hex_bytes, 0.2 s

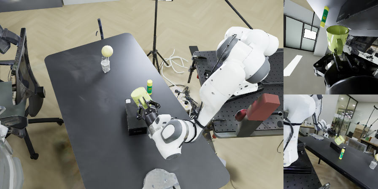R 2 1009 745, -40 5 92, -86 33 -39, 18. Camera 1206, 0 79 61, 100 0 0

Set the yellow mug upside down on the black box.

7FD88B80A8237CC994FFF
